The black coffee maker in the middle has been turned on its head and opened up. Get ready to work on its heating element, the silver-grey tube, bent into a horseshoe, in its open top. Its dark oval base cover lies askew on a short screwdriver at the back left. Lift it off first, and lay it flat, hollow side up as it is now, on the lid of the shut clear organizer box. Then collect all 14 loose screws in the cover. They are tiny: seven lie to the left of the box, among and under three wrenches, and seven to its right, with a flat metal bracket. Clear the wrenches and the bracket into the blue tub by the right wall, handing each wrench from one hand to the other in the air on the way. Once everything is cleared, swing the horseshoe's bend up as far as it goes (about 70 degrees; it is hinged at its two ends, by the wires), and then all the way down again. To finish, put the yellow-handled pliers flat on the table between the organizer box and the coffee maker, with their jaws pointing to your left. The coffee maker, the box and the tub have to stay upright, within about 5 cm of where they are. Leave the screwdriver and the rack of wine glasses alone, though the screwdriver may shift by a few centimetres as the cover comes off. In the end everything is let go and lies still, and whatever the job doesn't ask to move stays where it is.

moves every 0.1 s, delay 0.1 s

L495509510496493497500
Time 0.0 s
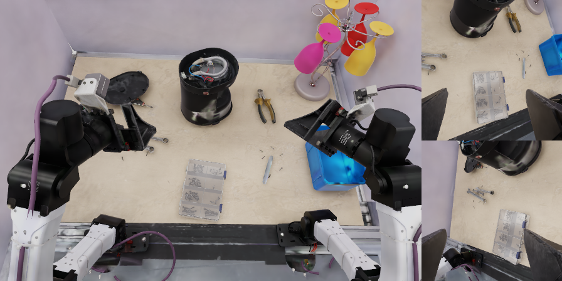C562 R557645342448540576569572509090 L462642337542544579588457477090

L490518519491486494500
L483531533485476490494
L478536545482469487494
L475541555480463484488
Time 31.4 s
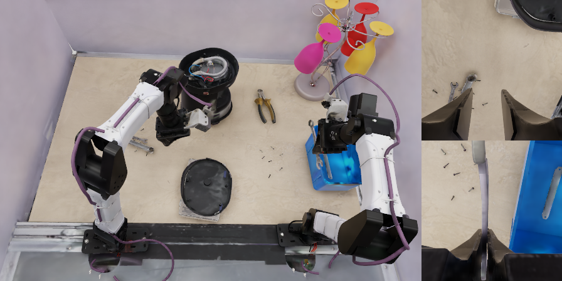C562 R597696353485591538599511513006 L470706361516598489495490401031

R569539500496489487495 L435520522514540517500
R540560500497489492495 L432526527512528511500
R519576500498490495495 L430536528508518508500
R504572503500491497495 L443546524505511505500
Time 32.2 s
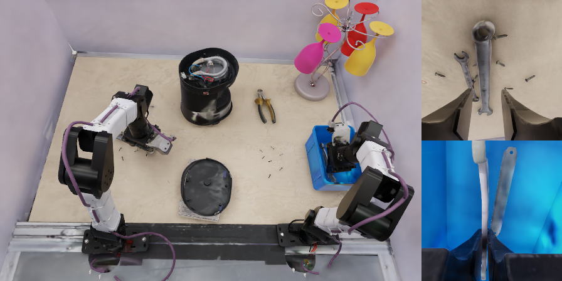C562 R613730350492594532598503518006 L442729370501600500463500407031

R501509508502496498495 L494515502
R500502505501496498495 L493507500
R497501501500496499495 L493506496497500502500
R496502498498496500495 L492507494496500502500
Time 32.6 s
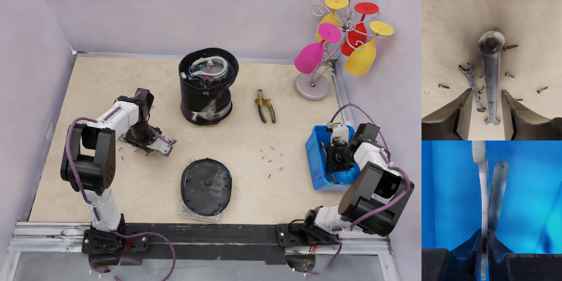C562 R615732353494593536598500518006 L443731372502600503461503408031

R495502497497496500495 L493507493496499502500
R495502497497496500495 L494509493496499502500
R496502496498497501495 L496510495497500501500
R497502496 L498510497
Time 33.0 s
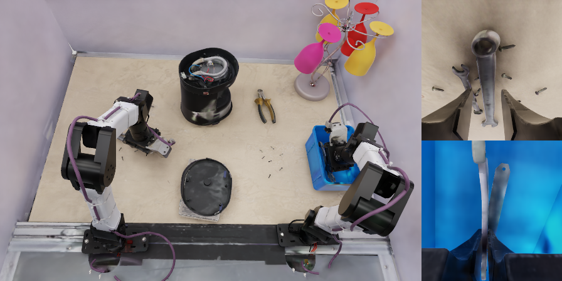C562 R614732353494593536598499522006 L441733371500600500461500408031

R498502496 L499510499
R498502497 L500506501
R498501497 L501503502
L501502501
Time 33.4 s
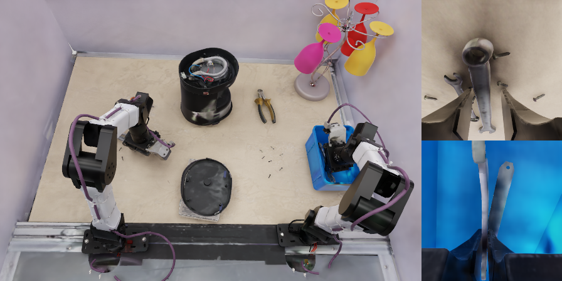C562 R614732353493594535597499522006 L441735370500600499461499408031

hold
hold
hold
hold
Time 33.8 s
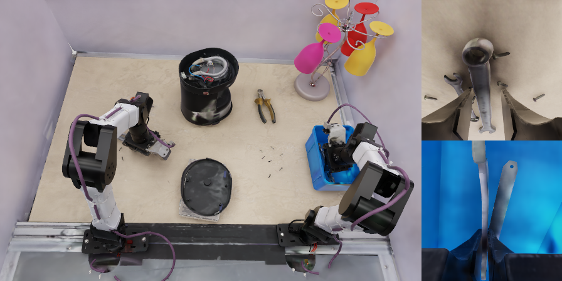C562 R613733352492594534597501523006 L441735370500600499461499408031

hold
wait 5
R501499501500501499514 L500502501500499500468
R501498501500501499512 L500503501500499500468
R501497501500501499510 L500502499500500500479
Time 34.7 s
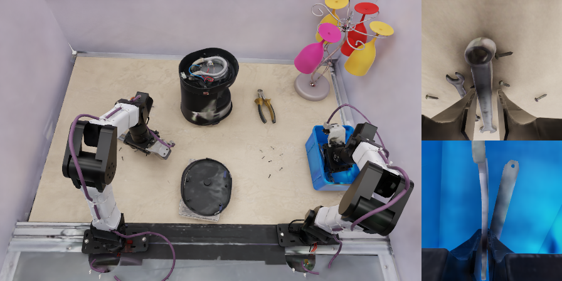C562 R612733352490594534597502523017 L441735370500600499461499408017

R504496502 L500502499500500500484
R505489502 L500501501500500500484
R505482502 L501499503500500500484
R505470502 L501489502
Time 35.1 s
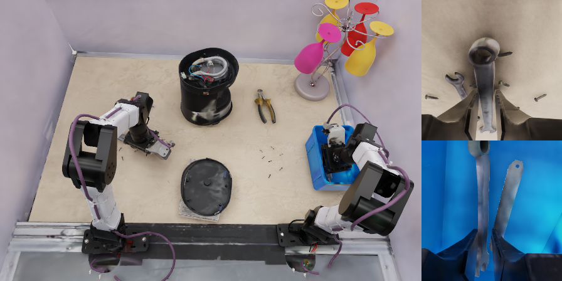C562 R612733352490594533597503523017 L441735370500600499461499408017

R505458503 L501479501
R506445505502501497500 L507461497498495498490
R504438503 L513444494497490496490
R500432498500501501500 L526432487494478491490
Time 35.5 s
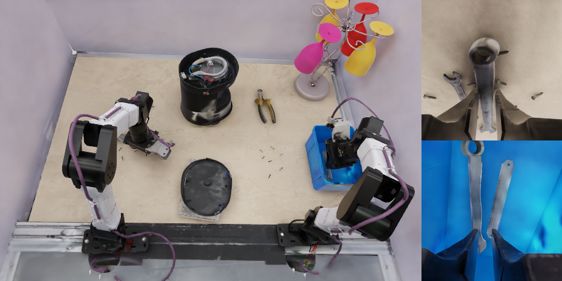C562 R613720354492593535597500523017 L441732370501600496463497407017

R496429494498501504500 L537429478492467488490
R479433488497501510500 L549434464488460485490
R463439483497501517500 L557439455485455483490
R442457476497501522507 L560443451484453482490
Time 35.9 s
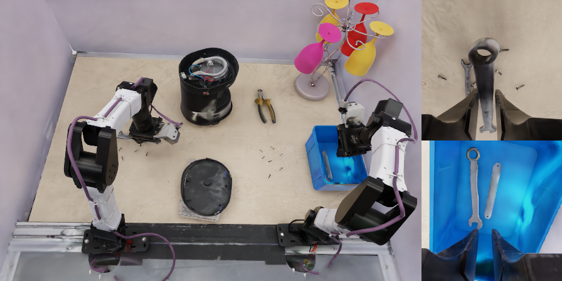C562 R612701354488592536597504522017 L452720366513599490491491401017

R429469474497502525507 L562444452484451481490
R420476474498502526509 L565444455485450481490
R418480476498502526505 L568443459486450480490
R419485476497504527508 L572445465486450479490
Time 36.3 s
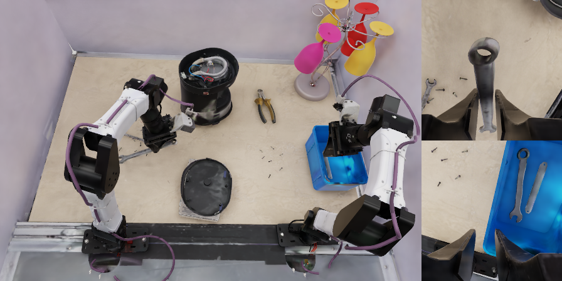C562 R593693348470588536594523524027 L468711355532594486530476408017

R421487477496504527505 L576449470485449478490
R423486479497505527508 L578456477484449477490
R424484482498506527505 L581460484484450477490
R425483486499507527500 L583462494485450476490
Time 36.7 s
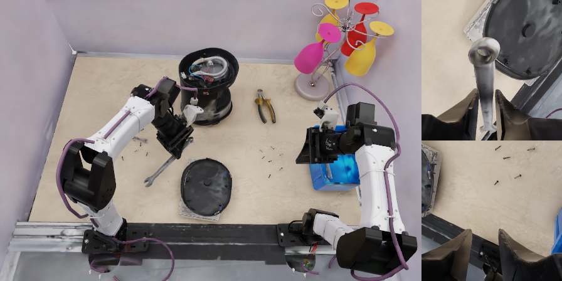C562 R570691340451581532587544523036 L487704348548587492563459433017

R426481489499507527500 L585461503486450475490
R430482494499507525500 L584459509487450473490
R433482498500508523500 L583456513488451473490
R437487505500508517500 L572456514493463477490
